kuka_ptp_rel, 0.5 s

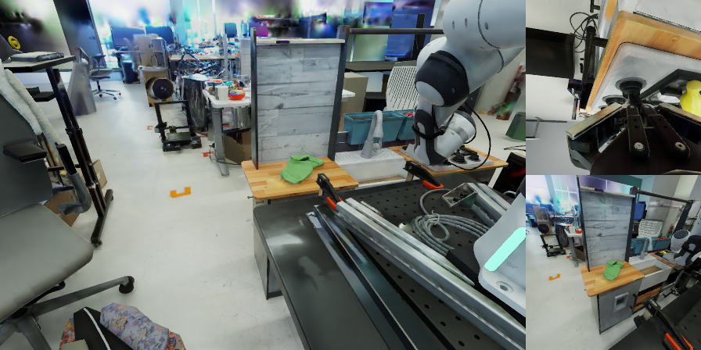R joints -11 97 -46 -62 -1 176 78, 614 -543 47, 19 -70 -69, 96 27 -1, 0. Camera -139 415 497, 85 -22 -49, -25 -97 0

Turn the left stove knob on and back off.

PTP_REL {A1 -0.10, A2 0.07, A3 0.02, A4 0.25, A5 -0.22, A6 -0.12, A7 0.19}
GRIP(0.2)
